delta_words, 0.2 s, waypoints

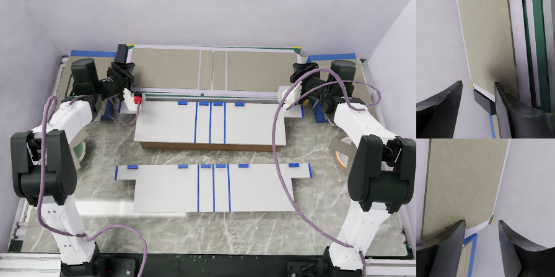R 275 782 573, -59 45 67, -19 -88 43, 45. L -239 783 578, 67 41 62, -17 90 -41, 44. Camera 914, 0 91 41, 100 0 0

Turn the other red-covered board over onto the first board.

R left 3 up 6 near 10 tipnear 1 cw 1 tipleft 1 open 9 L left 5 up 11 near 1 tipnear 2 ccw 3 tipleft 2 open 10
